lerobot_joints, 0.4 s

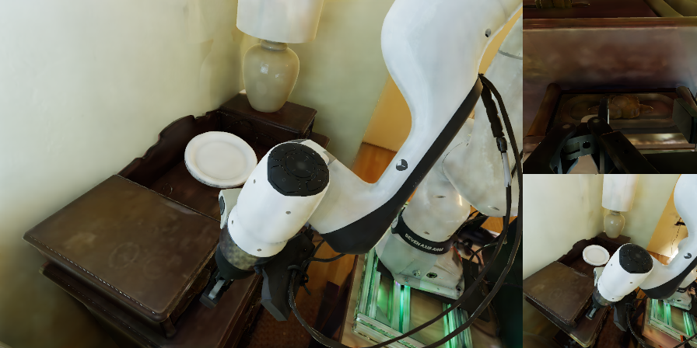R joints 20 4 25 -145 -37 157 77, 364 351 115, 29 1 -96, -1 100 1, 62. Camera 225 557 604, 28 -71 -64, -89 -44 9
{"j1.pos": 19.8, "j2.pos": 4.1, "j3.pos": 24.6, "j4.pos": -144.7, "j5.pos": -36.6, "j6.pos": 157.1, "j7.pos": 77.3, "grip.pos": 70}

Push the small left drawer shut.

{"j1.pos": 19.6, "j2.pos": 1.0, "j3.pos": 24.9, "j4.pos": -147.9, "j5.pos": -35.6, "j6.pos": 157.5, "j7.pos": 76.8, "grip.pos": 100}
